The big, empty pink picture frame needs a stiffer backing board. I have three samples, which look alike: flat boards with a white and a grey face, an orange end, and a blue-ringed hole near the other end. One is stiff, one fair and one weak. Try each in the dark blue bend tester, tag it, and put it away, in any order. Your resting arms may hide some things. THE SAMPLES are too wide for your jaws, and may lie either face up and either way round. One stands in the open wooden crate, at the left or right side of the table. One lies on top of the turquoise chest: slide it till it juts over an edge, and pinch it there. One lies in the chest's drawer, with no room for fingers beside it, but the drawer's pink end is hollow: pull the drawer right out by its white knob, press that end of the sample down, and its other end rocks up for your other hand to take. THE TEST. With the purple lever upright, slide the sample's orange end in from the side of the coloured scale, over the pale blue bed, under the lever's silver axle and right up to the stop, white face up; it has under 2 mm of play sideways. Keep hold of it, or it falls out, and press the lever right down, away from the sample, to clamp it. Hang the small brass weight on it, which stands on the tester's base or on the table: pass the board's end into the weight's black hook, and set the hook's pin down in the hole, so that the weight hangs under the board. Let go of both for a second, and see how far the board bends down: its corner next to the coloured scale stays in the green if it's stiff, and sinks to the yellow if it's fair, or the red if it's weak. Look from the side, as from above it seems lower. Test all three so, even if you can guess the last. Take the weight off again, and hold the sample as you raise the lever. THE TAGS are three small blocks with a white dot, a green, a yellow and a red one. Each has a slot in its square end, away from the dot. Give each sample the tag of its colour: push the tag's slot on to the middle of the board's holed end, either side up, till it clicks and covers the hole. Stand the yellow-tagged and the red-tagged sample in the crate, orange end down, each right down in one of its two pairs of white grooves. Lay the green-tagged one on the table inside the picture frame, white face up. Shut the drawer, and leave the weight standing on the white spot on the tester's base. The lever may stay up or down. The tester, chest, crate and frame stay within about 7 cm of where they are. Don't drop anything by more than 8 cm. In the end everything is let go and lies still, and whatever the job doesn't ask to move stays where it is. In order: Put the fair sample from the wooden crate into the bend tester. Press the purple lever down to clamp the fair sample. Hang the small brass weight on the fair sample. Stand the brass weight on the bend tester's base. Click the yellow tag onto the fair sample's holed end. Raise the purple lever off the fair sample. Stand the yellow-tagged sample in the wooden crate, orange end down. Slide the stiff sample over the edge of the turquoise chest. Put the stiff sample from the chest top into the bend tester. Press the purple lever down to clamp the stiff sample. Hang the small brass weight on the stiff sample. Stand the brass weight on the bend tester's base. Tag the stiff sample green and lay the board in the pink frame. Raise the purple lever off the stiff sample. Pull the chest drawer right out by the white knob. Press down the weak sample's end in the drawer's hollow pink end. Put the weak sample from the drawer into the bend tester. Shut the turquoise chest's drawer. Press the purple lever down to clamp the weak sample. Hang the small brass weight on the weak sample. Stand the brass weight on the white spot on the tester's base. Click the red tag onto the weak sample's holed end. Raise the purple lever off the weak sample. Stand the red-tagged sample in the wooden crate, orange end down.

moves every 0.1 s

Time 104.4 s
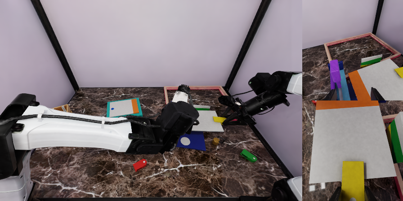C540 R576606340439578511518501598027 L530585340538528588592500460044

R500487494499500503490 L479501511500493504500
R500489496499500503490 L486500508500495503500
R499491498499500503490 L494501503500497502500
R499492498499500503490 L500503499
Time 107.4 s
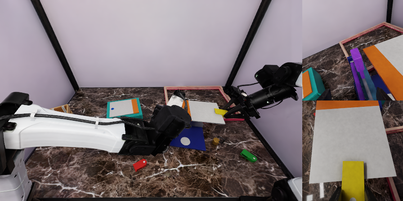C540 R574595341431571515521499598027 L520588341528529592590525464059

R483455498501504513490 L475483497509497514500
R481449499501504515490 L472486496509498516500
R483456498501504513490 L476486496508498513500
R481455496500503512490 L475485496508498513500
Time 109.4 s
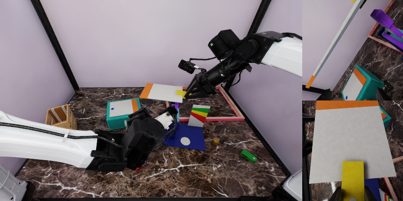C540 R533576347436576513532511594027 L499585336515515598553582479059

R462504525508513493490 L473491495508498516500
R467502522508511495490 L476490496507497513500
R467500521507513497490 L477488496507497513500
R466497520507515499490 L477487495507497513500
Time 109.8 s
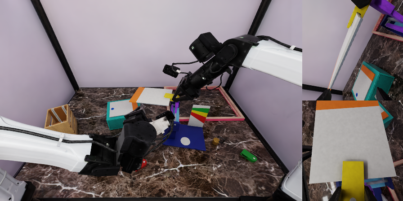C540 R523580348443580516537508593027 L495585335514511598542589484059

R458493518507515500490 L474491494508498516500
R463492516507513501490 L477491495507498513500
R462493515507514503490 L476490496507497513500
R463493516507516504490 L476489496507497514500
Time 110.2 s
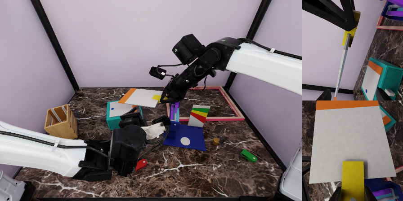C540 R512582347446582519543507590027 L491585334513507599529595489059

R458492516508516505490 L473490495508497515500
R452494515510516506490 L473490494508498516500
R455496515512515506490 L475490494508498515500
R462496517512515506490 L477489495507498514500
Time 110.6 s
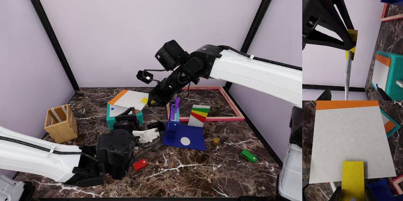C540 R499585345447581525549505587027 L486585333512502599515599496059

R468493520513514506490 L480490495506498512500
R475489522512513507490 L482490496504498509500
R483485522511511507490 L484492501504498508500
R488481520510509507490 L485494506503498508500
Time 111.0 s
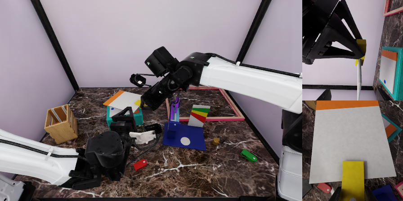C540 R494588346449580530554503584027 L483583332512499599506600500059

R492480519509508506490 L485496508503498508500
R492481517509507506490 L487498508503499508500
R492482516509506505490 L488498510502499506500
R493485515508506505490 L492499510501500505500
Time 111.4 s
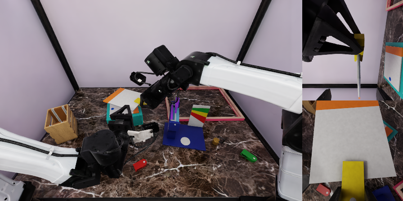C540 R493587347448579533556502583027 L481583334510497599501600502059

R493486514507505505490 L495499511501501503500
R494489511506503504490 L497499510500501503500
R496492507504502503490 L498499507
R498496504 L498500504
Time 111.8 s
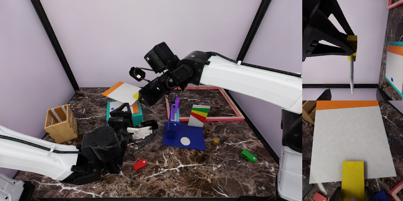C540 R492583351447575539559499581027 L480582337510497599501600503059

L499500502500501503500
L499500502500501503500
R501502498 L498500502
R501502498 L498500502
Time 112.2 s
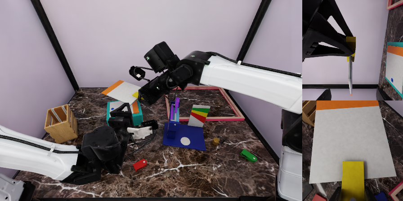C540 R492583351447574540559499581027 L481582337510497599501600503059

R501502498 L498500502
R501502498 L498500502
R501502498 L498500501
R501502498
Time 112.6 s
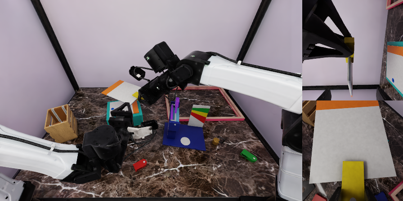C540 R492583351447574540559499581027 L481583337511497599498600503059

R501502498 L498499499
R501502499
R501502499
R501502499 L499502500
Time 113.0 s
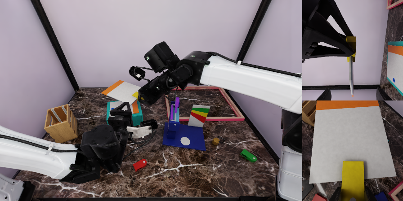C540 R492583351447574540559499581027 L480582337511497599499600503059

R501502499
R501502499
R501502499
R501502499
R501502499
R501502499
R501502499
R501502499
R501502499
R501501500
R501501500
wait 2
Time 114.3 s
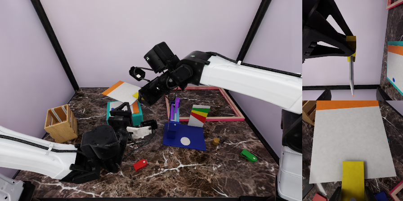C540 R492583351447575540559499581027 L480582337511497599498600503059

hold
hold
L501501507500500501472
L501501513500500501472
L503500518500500501481
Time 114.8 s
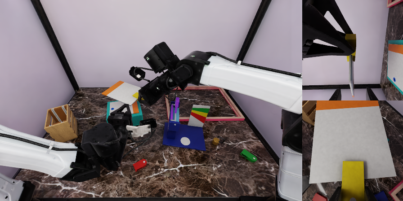C540 R492583351447575540559499581027 L479582339509497600498600503032

L506499517
L510498515
L511497510
L511496509
